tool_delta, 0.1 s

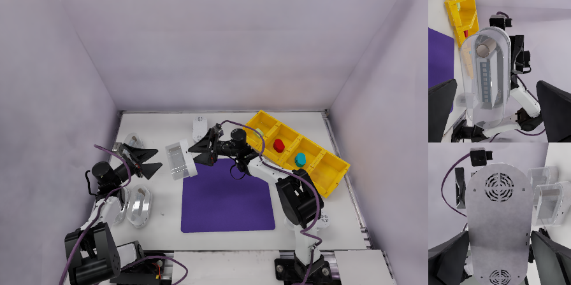R -87 771 451, -98 10 16, 9 100 -1, 70. L -227 756 425, 68 5 73, 4 -100 4, 93. Camera 989, -1 84 55, 100 1 0

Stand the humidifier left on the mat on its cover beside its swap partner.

R512478500509505502460 L494506508495504498501
